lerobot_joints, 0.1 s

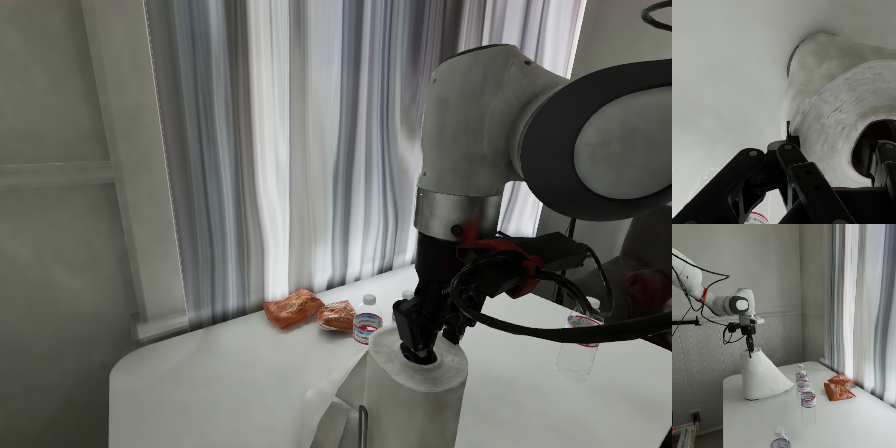R joints 5 -9 33 -128 4 120 42, 391 317 266, 0 -1 -100, 9 100 -1, 42. Camera 185 624 547, 78 -55 -30, -58 -82 2
{"j1.pos": 5.2, "j2.pos": -9.3, "j3.pos": 33.1, "j4.pos": -127.5, "j5.pos": 3.7, "j6.pos": 120.0, "j7.pos": 42.1, "grip.pos": 48}

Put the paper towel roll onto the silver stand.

{"j1.pos": 5.2, "j2.pos": -9.4, "j3.pos": 33.3, "j4.pos": -127.2, "j5.pos": 3.8, "j6.pos": 120.0, "j7.pos": 42.3, "grip.pos": 51}
